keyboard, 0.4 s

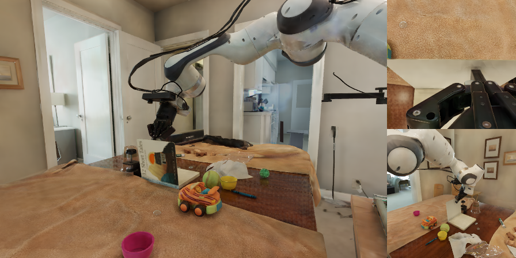R -149 140 693, -29 82 -49, -86 0 51, 0. Camera 289, 0 12 99, 100 1 0

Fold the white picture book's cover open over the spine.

> a23 f17 s37
